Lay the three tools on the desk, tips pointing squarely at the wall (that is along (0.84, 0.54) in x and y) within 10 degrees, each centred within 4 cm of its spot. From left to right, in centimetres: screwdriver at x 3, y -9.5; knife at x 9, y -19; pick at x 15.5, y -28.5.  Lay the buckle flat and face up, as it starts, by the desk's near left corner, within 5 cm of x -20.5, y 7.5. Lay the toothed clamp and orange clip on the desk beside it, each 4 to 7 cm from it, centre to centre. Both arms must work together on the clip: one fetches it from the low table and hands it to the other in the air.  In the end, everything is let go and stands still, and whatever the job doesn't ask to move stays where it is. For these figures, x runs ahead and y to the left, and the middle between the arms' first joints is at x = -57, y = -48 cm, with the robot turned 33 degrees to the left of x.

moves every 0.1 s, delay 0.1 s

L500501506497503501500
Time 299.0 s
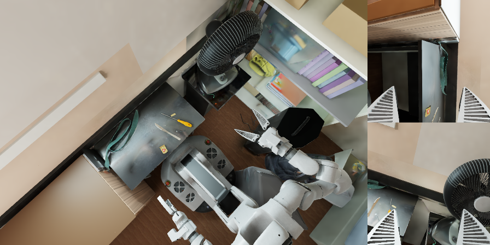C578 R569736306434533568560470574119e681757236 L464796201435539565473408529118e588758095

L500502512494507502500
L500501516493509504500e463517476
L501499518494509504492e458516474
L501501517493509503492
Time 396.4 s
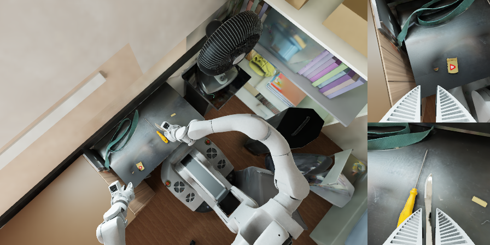C578 R466814304464590522552500585023e576709292 L414788220485595527589501545027e468672138

R498508500
R498508499
R498507499
R499507499
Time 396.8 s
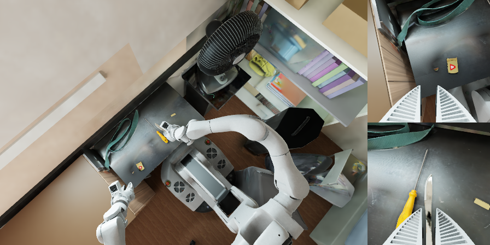C578 R465816304464590522552500585023e574711291 L414788220485595527589501545027e468672138

R499506499
R499506499
R499506499
R499506499
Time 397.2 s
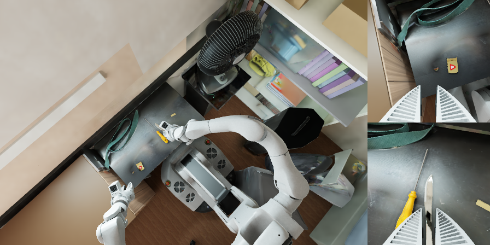C578 R464818305464590522552500585023e573712291 L414788220485595527589501545027e468672138

R499506499
R499506499
R500506499
R501505498
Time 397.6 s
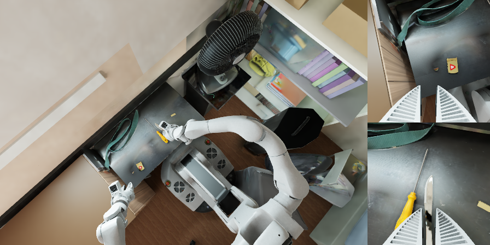C578 R463819305464590522552500585023e572713290 L414788220485595527589501545027e468672138

R501504498
R501504498
R501504498
R501504498
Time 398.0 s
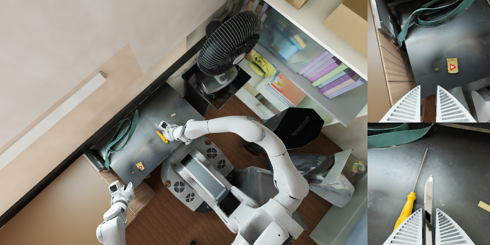C578 R463820305464591522552500585023e572713290 L414788220485595527589501545027e468672138

R501504498
R500503499
R500502499
R500502500
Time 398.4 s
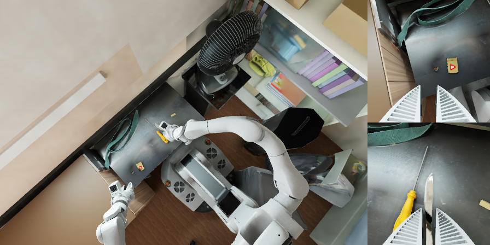C578 R463820305464591522552500585023e572714290 L414788220485595527589501545027e468672138

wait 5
R500502500
R500502500
R500502500
R500502500
R500502500
R500502500
R500502500
R500502500
R500502500
R500502500
R500502500
R500502500
R500502500
R500502500
R500502500500500500495
R500502500500500500495
R500502499500500500495
R500501499500500500495
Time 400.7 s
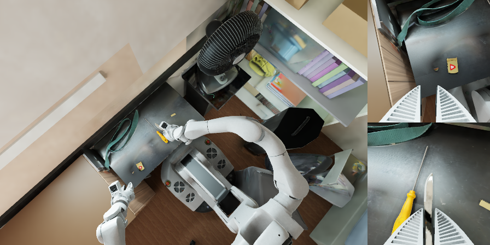C578 R463821305464591522552500586019e572714290 L414788220485595527589501545027e468672138

R500501499500500500495
R500499499500500500495
R501499500500500500495
hold
